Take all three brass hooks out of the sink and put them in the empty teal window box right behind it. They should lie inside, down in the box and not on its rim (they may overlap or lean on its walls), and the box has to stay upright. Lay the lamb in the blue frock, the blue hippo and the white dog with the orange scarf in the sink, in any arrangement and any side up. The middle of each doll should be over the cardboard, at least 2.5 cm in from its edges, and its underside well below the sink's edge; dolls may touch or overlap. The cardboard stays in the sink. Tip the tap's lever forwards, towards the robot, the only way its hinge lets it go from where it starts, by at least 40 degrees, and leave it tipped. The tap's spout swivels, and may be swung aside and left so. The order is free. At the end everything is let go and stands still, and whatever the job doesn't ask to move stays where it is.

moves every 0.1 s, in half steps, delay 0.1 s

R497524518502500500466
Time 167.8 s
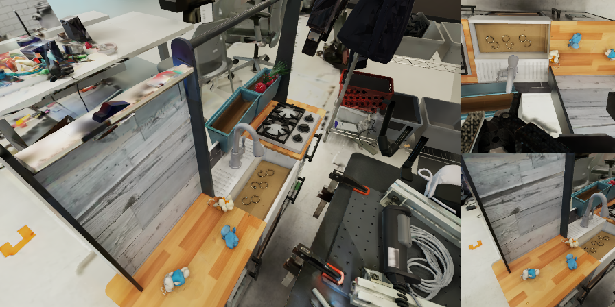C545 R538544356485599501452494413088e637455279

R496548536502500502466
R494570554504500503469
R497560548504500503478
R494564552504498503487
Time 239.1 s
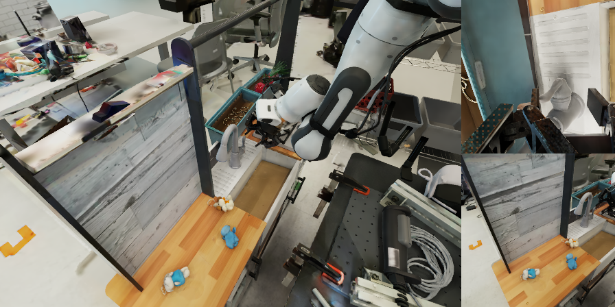C545 R521648413459584536566554448055e588511344

R461528506505496509500
R463522504505496509500
R464522500503496509500
R466522499503496507500
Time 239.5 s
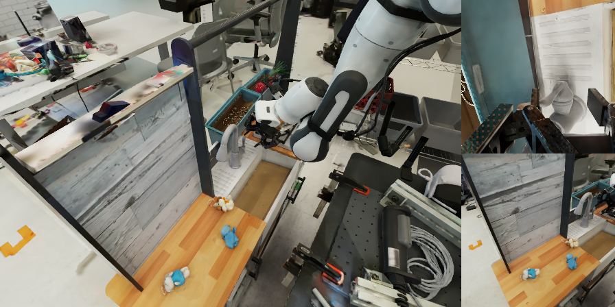C545 R520649414459584536566555449055e588513345

R466520497503496507500
R466518497503496507500
R468516497503496507500
R472514500503496507500
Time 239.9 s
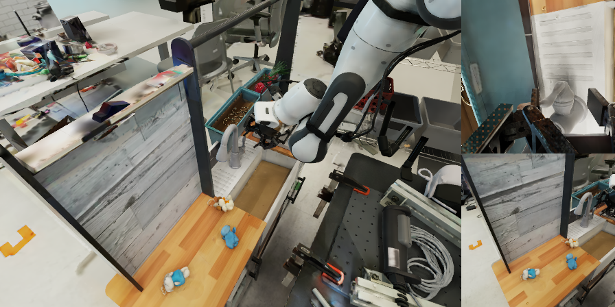C545 R519650414458583536566555449055e587515345

R480510501503498507500
R490504502
R495498503
R500496502
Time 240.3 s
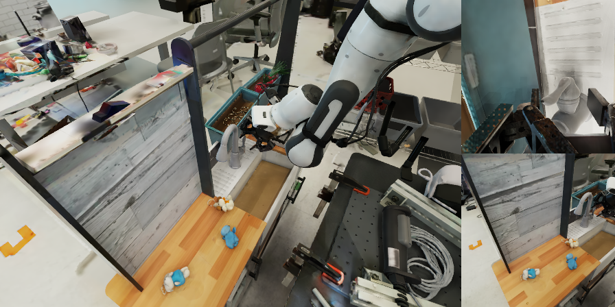C545 R516652414455582537565558451055e586518345

R502494500
R502494498
R503496496
R505496497
R505496497
R505496497
R503496496
R503496496
R514502490497500495500
R525508484493500491500
R534514477490500486500
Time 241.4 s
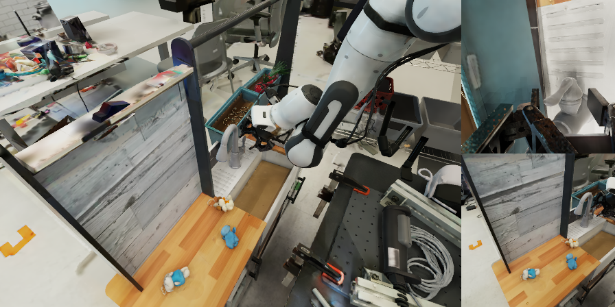C545 R516652414455582537565558451055e586518345

R542518476489500482500
R535512483492500485500
R535512483492498485500
R535514483492498485500
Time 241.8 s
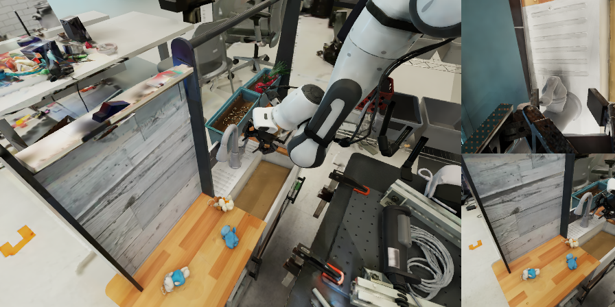C545 R519654411459585534568553449055e586516345

R537516484492500485500
R530512487494500487500
R530510489494500489500
R528510488494500489500
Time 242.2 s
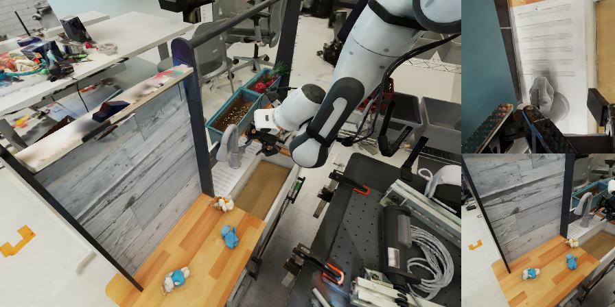C545 R522656409463587532569549448055e587515345

R530510489494498487500
R530510489494498487500
R528508490494498487500
R523506494494500489500
